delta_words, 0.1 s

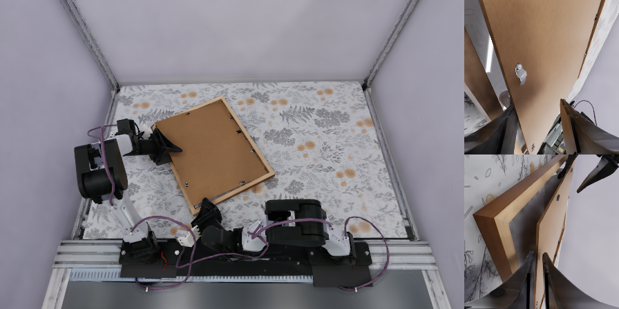R -114 910 318, -61 29 74, -10 -95 29, 9. L -232 908 516, 69 61 39, 53 -79 30, 45. Camera 959, -2 87 49, 100 2 0

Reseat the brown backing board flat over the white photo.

R left 1 down 1 near 2 tipaway 0 close 1 L right 6 down 1 near 7 tipnear 4 cw 1 tipleft 5 open 1
